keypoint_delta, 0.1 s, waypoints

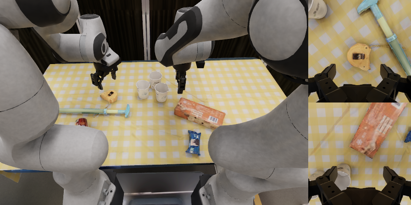R 108 576 596, 0 100 0, 2 0 -100, 85. L -236 626 666, 0 100 0, -58 0 -81, 83. Camera 739, -1 76 65, 100 1 0

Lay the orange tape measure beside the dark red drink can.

R499500500500501505501501496 L500549501503501504498500496
